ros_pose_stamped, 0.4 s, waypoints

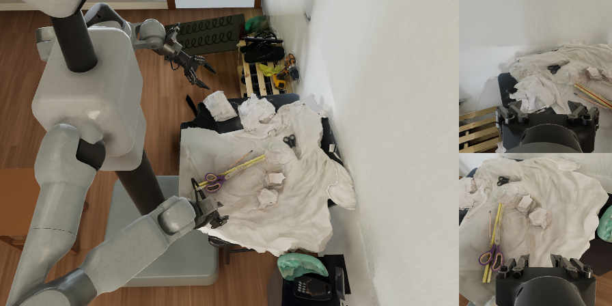R 337 -201 185, 39 39 -83, 47 -86 -19, 40. L 290 338 241, 77 -20 -61, -27 -96 -2, 89. Camera 347 -623 1239, 1 52 -85, 100 -1 0
right_pose: {position: {x: 0.3371, y: -0.2013, z: 0.1852}, orientation: {x: -0.935, y: -0.209, z: -0.242, w: 0.156}}
right_gripper: {position: 0.0403}
left_pose: {position: {x: 0.2902, y: 0.3380, z: 0.2406}, orientation: {x: 0.888, y: -0.126, z: 0.439, w: 0.052}}
left_gripper: {position: 0.0894}

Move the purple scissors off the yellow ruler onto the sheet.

right_pose: {position: {x: 0.3437, y: -0.0538, z: 0.0973}, orientation: {x: -0.930, y: -0.310, z: -0.043, w: 0.193}}
right_gripper: {position: 0.0400}
